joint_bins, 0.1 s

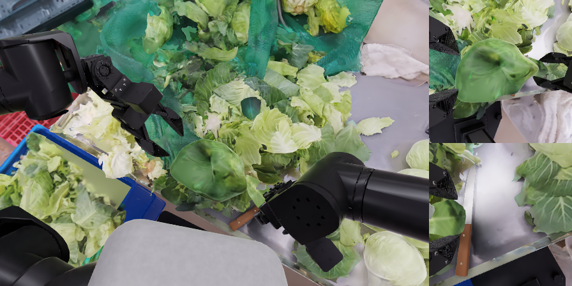R joints 55 -154 -51 -128 44 -44 38, 300 -100 83, 14 1 -99, -88 45 -12, 55. L joints 55 94 56 -135 44 32 -59, 317 184 176, -6 -58 -81, -99 11 -1, 53. Camera 162 -2 813, 30 14 -94, 43 -90 0

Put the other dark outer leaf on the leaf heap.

125 135 130 125 132 124 125 138 128 128 128 128 128 128 128 150
